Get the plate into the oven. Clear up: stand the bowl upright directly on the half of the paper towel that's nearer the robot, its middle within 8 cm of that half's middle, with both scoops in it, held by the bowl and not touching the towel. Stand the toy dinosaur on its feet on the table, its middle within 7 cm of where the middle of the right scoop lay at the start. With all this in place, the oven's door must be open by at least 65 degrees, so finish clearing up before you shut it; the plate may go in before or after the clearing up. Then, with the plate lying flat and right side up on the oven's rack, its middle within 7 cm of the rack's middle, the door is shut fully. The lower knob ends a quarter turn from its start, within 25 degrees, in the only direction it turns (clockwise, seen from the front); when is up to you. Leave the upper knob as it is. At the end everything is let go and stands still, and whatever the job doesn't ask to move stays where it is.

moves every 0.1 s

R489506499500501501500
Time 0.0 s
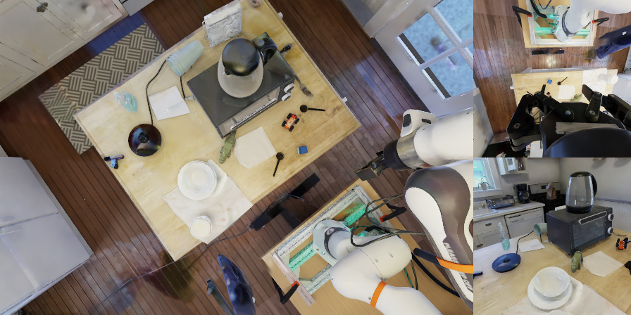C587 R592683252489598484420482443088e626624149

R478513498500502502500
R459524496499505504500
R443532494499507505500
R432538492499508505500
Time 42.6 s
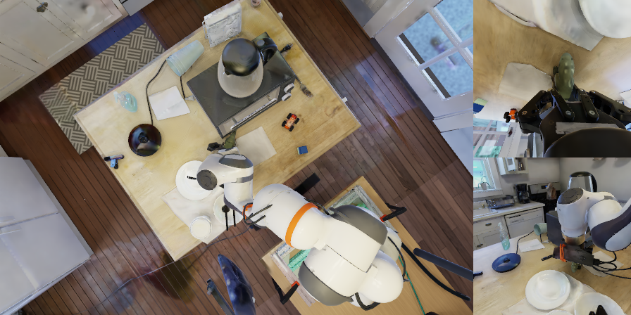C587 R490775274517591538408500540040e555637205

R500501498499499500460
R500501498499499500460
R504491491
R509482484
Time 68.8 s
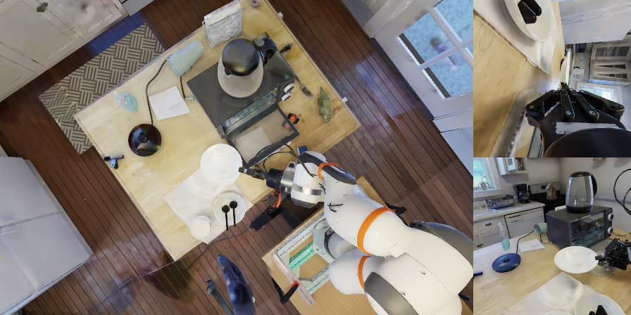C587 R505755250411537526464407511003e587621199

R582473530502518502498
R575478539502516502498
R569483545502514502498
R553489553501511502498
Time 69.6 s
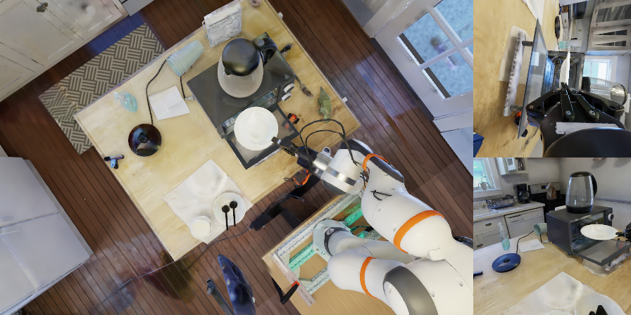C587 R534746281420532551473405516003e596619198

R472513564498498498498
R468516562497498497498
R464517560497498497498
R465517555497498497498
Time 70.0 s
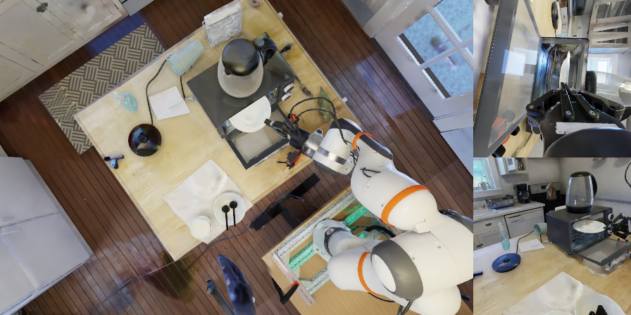C587 R526746298420531551473405516003e592624209

R467516550497498497498
R471515543497499496498
R475514537498499496498
R478513532498499496498
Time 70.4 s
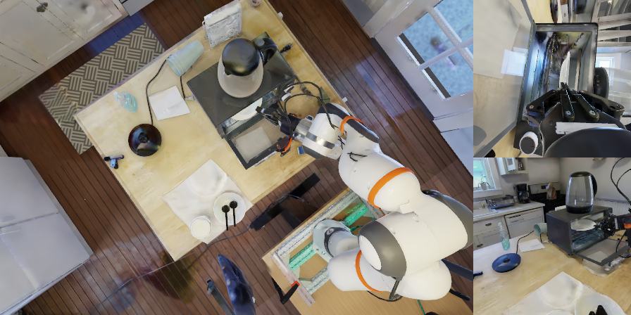C587 R518748310420532550473405517003e588629217

R480513530498499496498
R485516522497499495498
R490518515497499494498
R494516508497499495498
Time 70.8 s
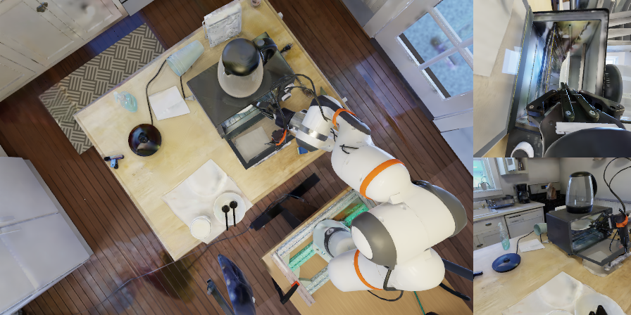C587 R514751316421534550471406518003e586632221

R496512504497499496498
R497508503498499496498
R498506502498499496498
R498505502499498497498
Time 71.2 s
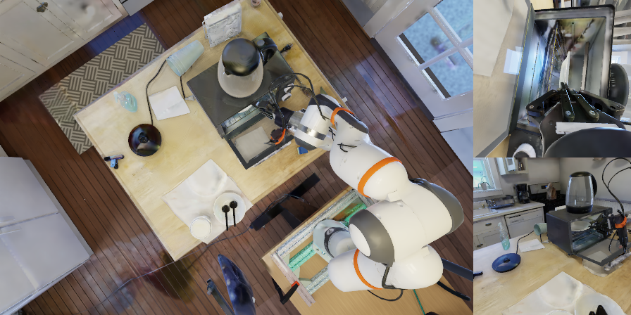C587 R514752317421535550470406519003e585633223

R497505501499498497498
R498505501499498497498
R498504500
R499503500
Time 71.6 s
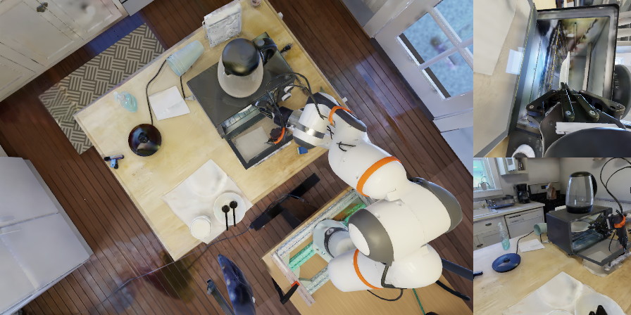C587 R514753317421538549468407519003e585633223

hold
hold
hold
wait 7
R501501499500500500518
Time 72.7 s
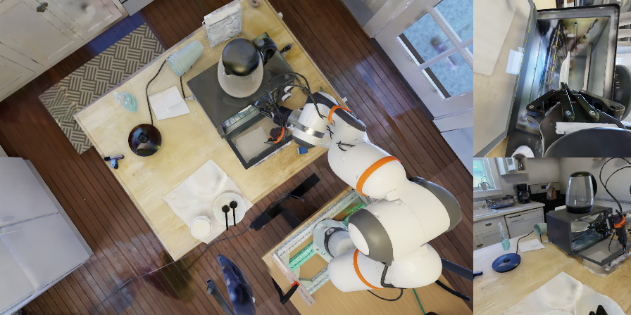C587 R513753317421538548468407519003e585633223

R501501499500500500518
R501499499500500500516
R501497500500501500507
R500496500
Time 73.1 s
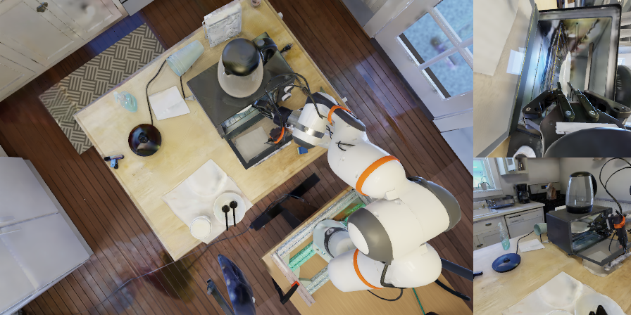C587 R514754317421538548467408520020e585633223

R500496500
R507495496
R513494492
R522493485
R529490479
R538487462
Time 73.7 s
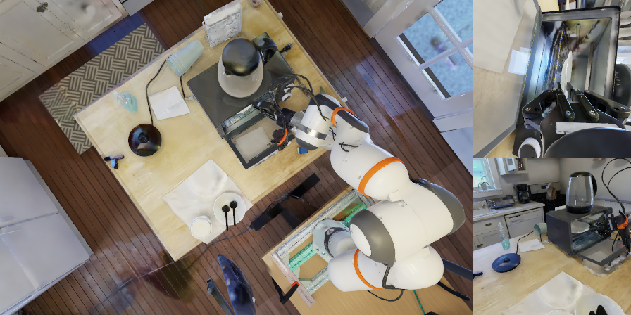C587 R518754315422540548466408521020e586632221

R544485447
R546484431498500502500
R545481421497500503500
R541481416494501503500
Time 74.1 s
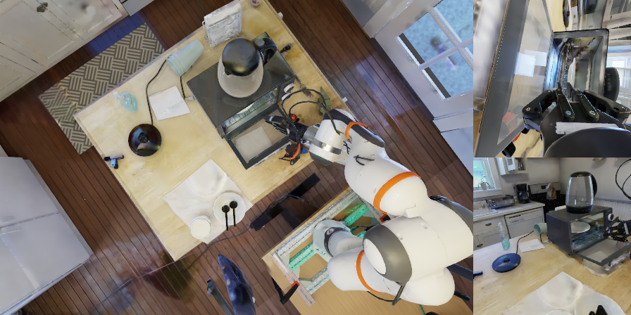C587 R529756301423543547465410525020e590626214

R538481413491502504500
R534482412489503504506
R532483413489504505506
R525496424490504505507
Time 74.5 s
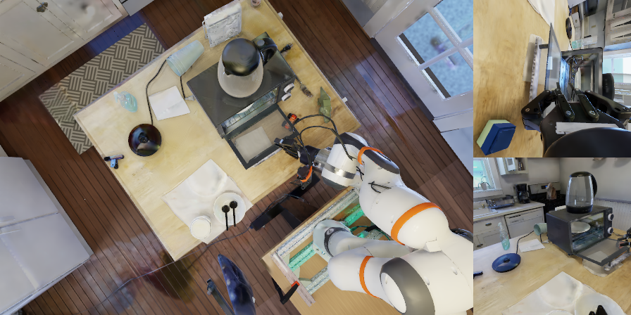C587 R539756277423548542466414537025e595620200

R519508435492503505500
R509521456495502504500
R500530475498502504500
R495535491501502503500
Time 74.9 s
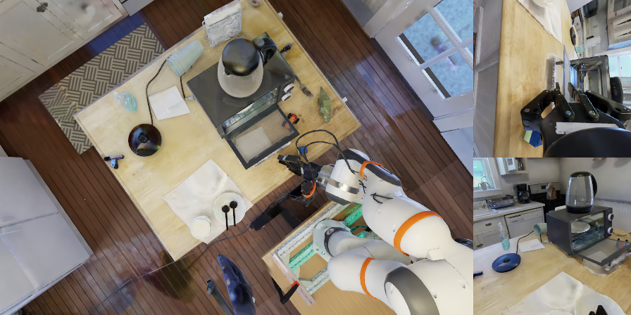C587 R543763259423551538468417545027e596619197

R493540500503502503500
R495531505503502502500
R498520509503503501500
R500509512504503501500
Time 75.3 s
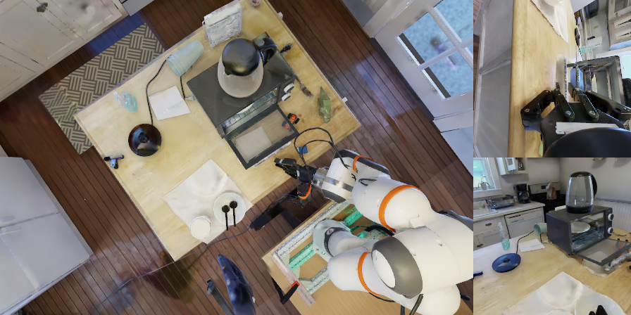C587 R541772257422551537468417547027e593623209

R500500512504503501500
R501496511505503501500
R501495510505503501500
R501496507504502501500
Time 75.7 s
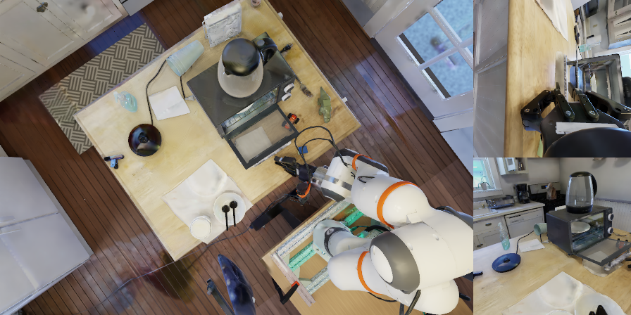C587 R541772259423549539469416545027e593624210

R501498504
hold
hold
hold
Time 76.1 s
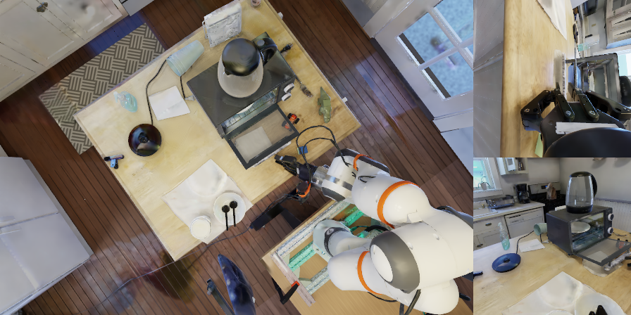C587 R541771261423548541470415544027e593624211

R500500498
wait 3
R497501503
R493502508
R490504513
R487505517
R484507518
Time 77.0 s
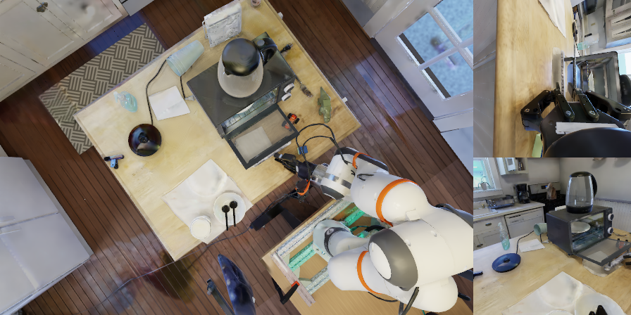C587 R540771263423548542471415543027e592625212

R483508518
R485508512
R489507507
R489495506495500498500
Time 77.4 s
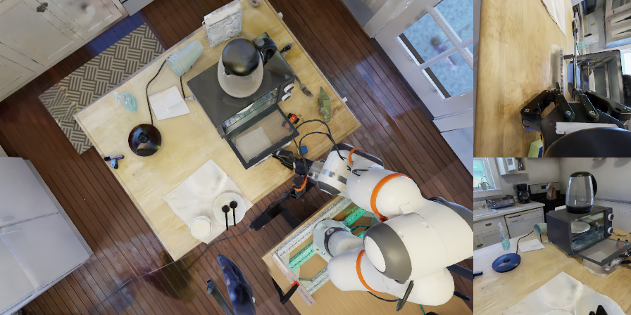C587 R538773267422547542471414543027e591626214

R489484506493500496500
R487472508491500494500
R485460510490499493500
R482449515490499494500
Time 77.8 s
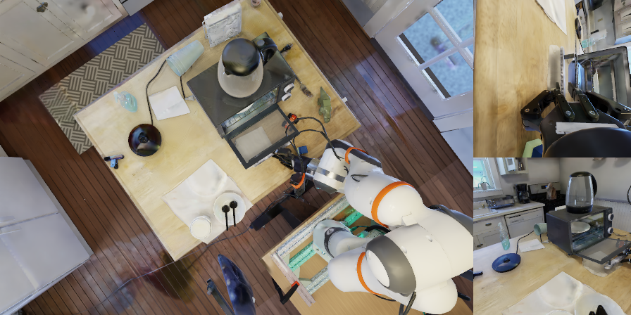C587 R536770268426555538466420550027e591624209

R481443518490499494500
R481443521491500494500
R482445522491500493500
R482449522491500493500
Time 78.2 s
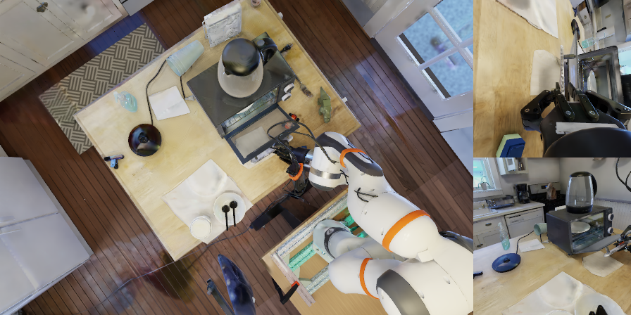C587 R532758272428563530461428558027e593619196

R483453523492501493500
R483458524492501493500
R483461525492501493500
R483464527493502493500
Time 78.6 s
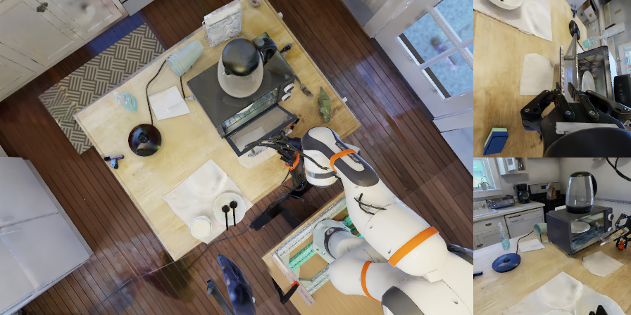C587 R528748278432570523457436564027e594618191

R482465529493502493500
R482467530494502494500
R482468530494502494500
R482472530495503495500
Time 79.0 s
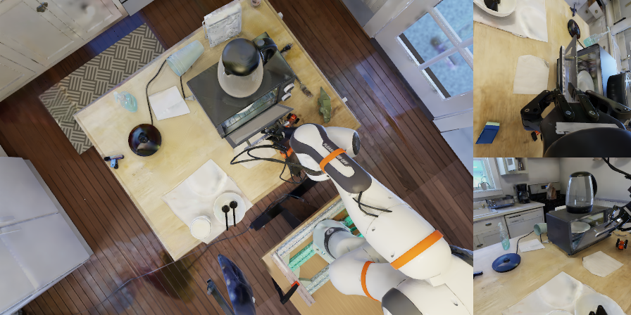C587 R525741284436575517453444568027e593618191

R482476530495503495500
R481480529495502495500
R481484528495502496500
R481487526495501497500
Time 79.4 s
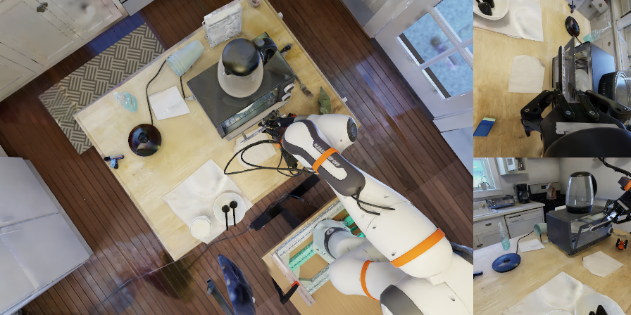C587 R521736289440579514451450571027e593618192

R482489525496501497500
R484490524496501497500
R485490523497501498500
R486491522
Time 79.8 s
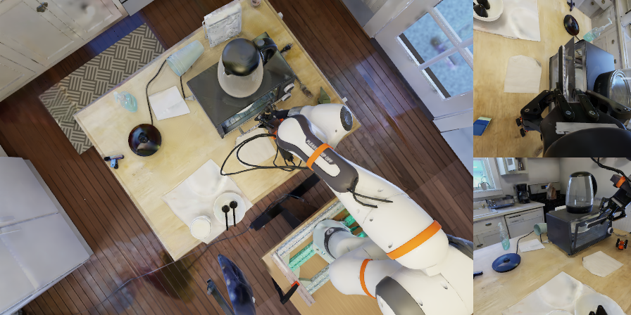C587 R519735293442580512450453573027e591619195

R487491521
R488492520
R488492519498501499500
R489493519
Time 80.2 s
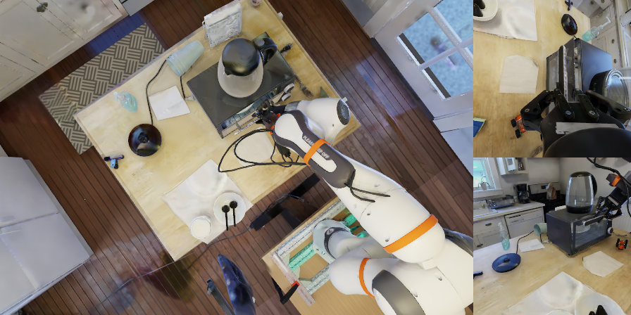C587 R516734297442581511450454573027e590620198

R489493518
R491493515
R493494512
R495494510
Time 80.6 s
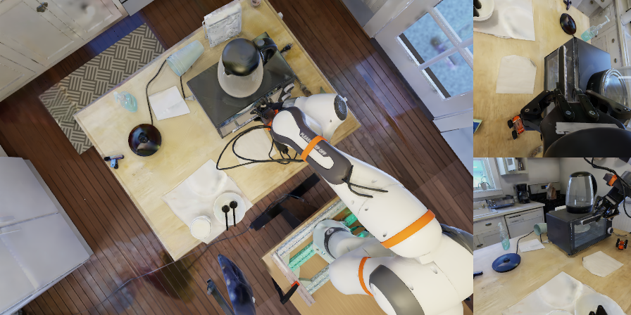C587 R515734299442581511450454574027e589621200

R496494509
R496494508
R496493508
R497494507
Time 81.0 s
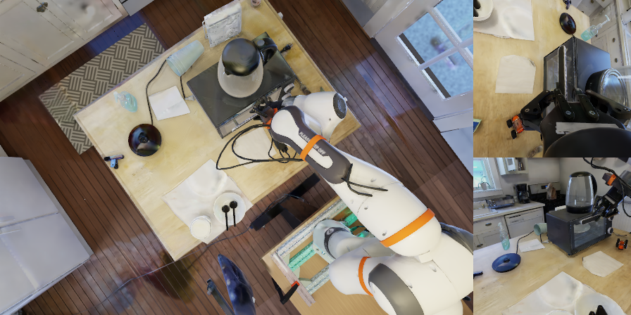C587 R514733300443581511450455574027e589621201

R498495505
R499497503
hold
hold
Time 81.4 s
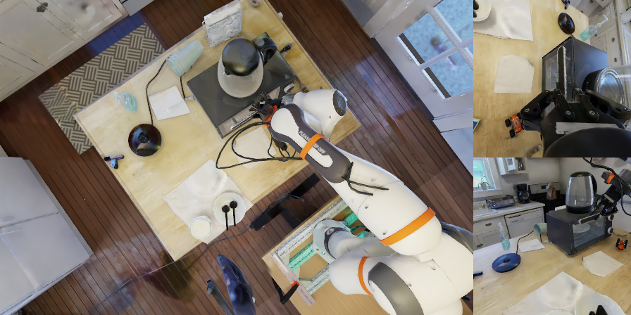C587 R514732302443581511451455574027e589621201

hold
R506493498
R511485497
R524475495500503502500
R534467492500507504500
R542474489499515507500
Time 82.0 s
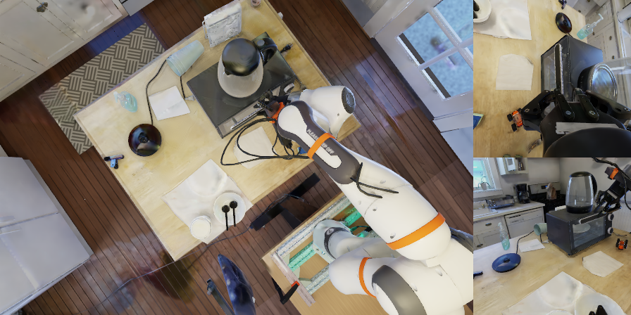C587 R519727304442580513454455576027e591620198

R546487484497522510500
R544501481497526513500
R543510482497528513500
R542514484498528511500
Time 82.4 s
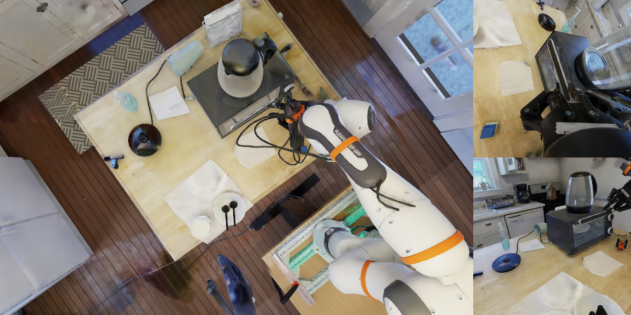C587 R528725303436574523478454586027e595618192

R542515486499527510500
R540514489499526510500
R538514491499526509500
R536516494499525508505
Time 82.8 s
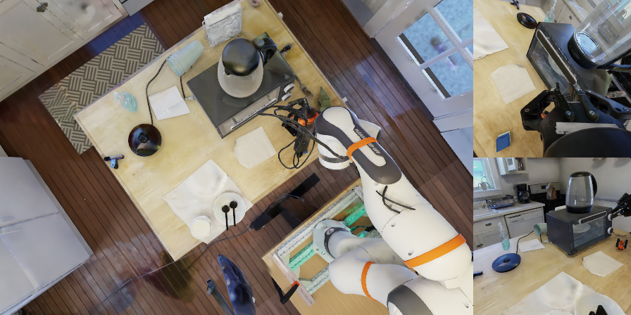C587 R537730302436567537508457590027e597617190

R535518495499524508505
R533522498499524507508
R533525500498524507500
R531531504497524506509
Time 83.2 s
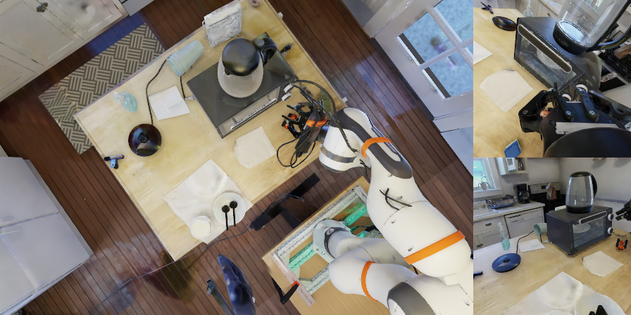C587 R545734305439559553537462585037e597617191

R529536507497524506506
R527542511496524506512
R524545516496524507508
R522547522496524507514
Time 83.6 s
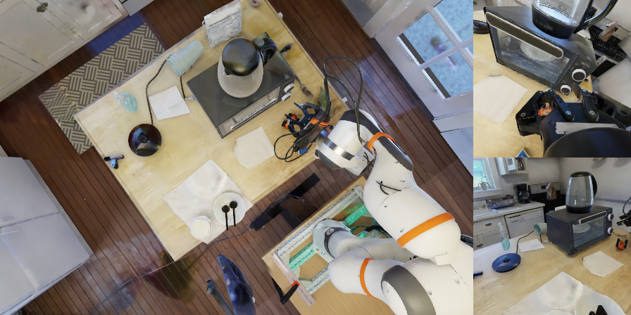C587 R550741308446556563558469576050e595619197

R521550526496525507509
R518547523496522506512
R516544519496519505505
R512533510497512502500
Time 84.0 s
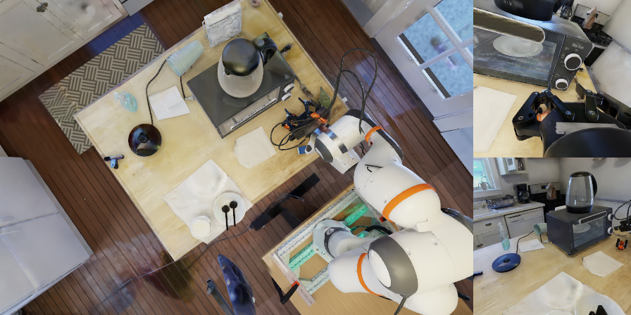C587 R555753317457552573577479560064e592624209

R510522503497507499500
R508513498498504498500
R507507495498503497500
R506506493498503497500
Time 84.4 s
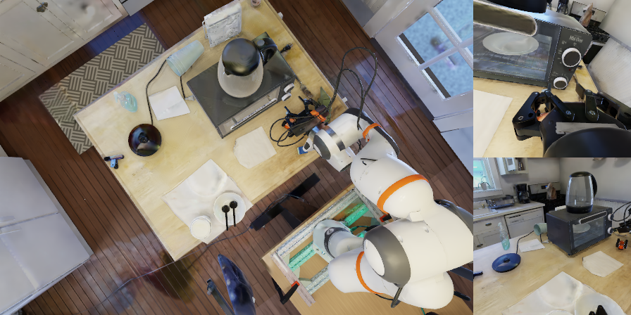C587 R555756319458552574579480558064e590626213

R506507491498502497500
R505507491498502497500
R504506491498501498500
R502504492
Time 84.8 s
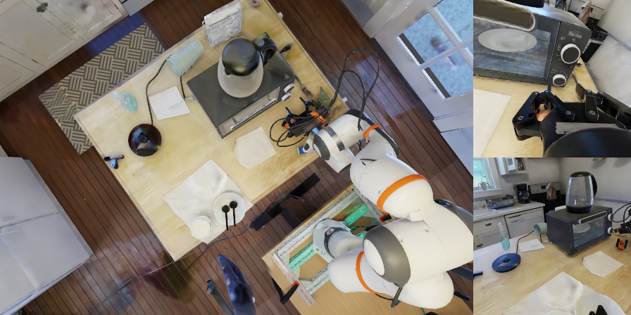C587 R557757318461554575580480557064e590626213

R500502494
R499500497
R499498499
R500497500
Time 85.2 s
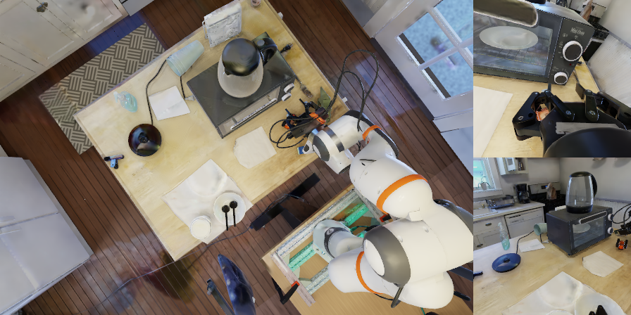C587 R557758317461555574580480557064e590626213

R500497500
R500497500
R500497500
R500497500
R500497500
hold
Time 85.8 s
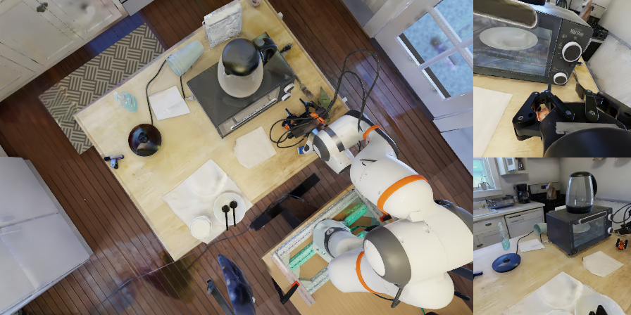C587 R557758317461554574580480557064e590626213

hold
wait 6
R495507509
R491513518
R486519526
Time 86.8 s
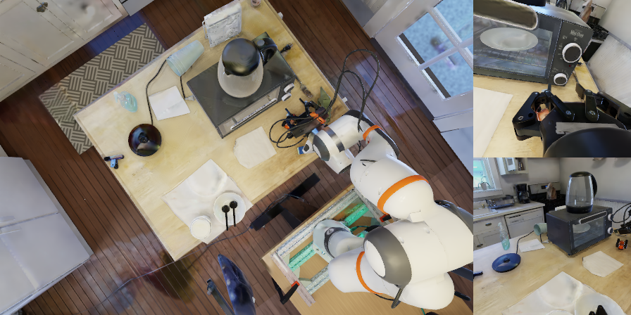C587 R556757318461554574580480557064e590626214

R484526534
R484528533
R486528529
R489523522
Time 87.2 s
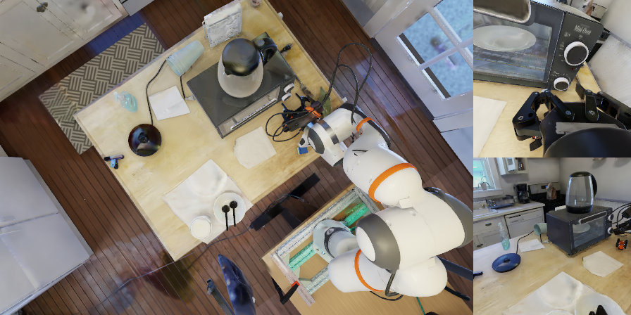C587 R553761324461554574580480557064e588630219

R492517516
R494512511
R495510509
R496509508
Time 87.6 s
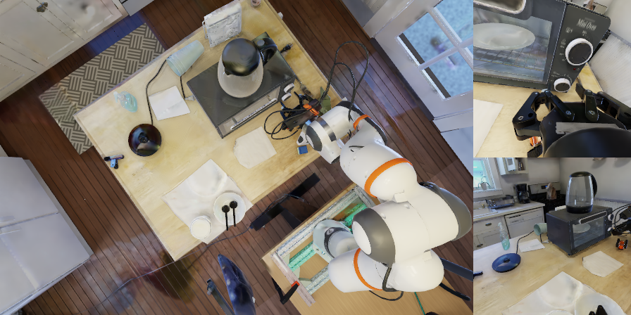C587 R552763326461554574580480557064e587632222

R496508506
R498507505500500499460
R500504503500500499460
R502501502500500499460
